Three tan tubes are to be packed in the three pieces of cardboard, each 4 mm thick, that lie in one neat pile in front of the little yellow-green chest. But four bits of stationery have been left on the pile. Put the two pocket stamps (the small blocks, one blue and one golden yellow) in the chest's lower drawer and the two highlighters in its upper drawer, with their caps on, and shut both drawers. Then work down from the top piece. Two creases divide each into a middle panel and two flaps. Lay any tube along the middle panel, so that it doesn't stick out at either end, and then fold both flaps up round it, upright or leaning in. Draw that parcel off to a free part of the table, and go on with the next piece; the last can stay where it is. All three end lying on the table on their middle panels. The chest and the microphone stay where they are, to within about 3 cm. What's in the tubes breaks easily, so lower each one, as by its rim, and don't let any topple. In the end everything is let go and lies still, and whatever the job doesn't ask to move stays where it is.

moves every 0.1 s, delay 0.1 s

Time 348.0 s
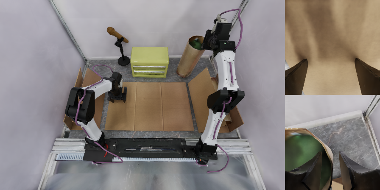C561 R597639420515546587597508479030 L450711355502598519600499496080

R501503500 L499506496
R501503500 L498506496
R501503499 L498506496
R501503500 L498506496
R500503500 L499506496
R501503500 L499506496
R500503499 L499506496
R501503499 L499506496
R501503499 L499506496
R501503499 L499506496
R501503499 L498506496
R500503499 L499505496
R501503499 L499506496
R500503499498500500515 L499506496
R501503500498500500515 L498506496
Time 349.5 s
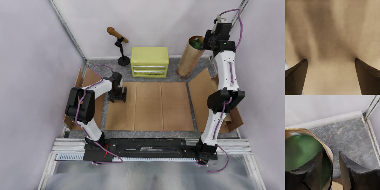C561 R597639420515546587598508479030 L450711355502598519600499496080

R500503500498500500514 L498506496
R499501501 L499506496
R498501501 L499506496
R497500501 L499506496
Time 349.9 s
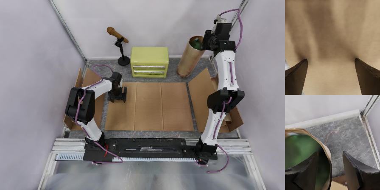C561 R598639419517547586597506478044 L450711355502598519600499496080

R497500501 L499506496
R498500501 L499506496
L499506496
L498506496
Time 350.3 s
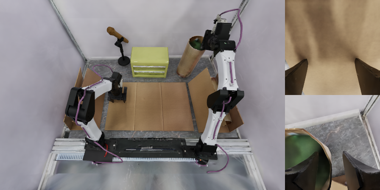C561 R598639419517548586597506478044 L450711355502598519600499496080

L498506496
R498494500503500501500 L499506496
R499489498504500500500 L499506496
R499479496507500499500 L499506496
R499470493509500499500 L498506496
R499461491511500498500 L499506496
